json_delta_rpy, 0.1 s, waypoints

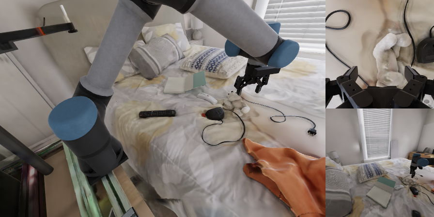R 705 -189 107, 1 -1 -100, -80 60 -1, 85. Camera 35 -384 502, 45 65 -61, 77 -63 -12

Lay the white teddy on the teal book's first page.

{"arm": {"position": {"x": -1.9, "y": 4.3, "z": -7.2}, "rotation": {"roll": 0.4, "pitch": 0.5, "yaw": -0.1}}}
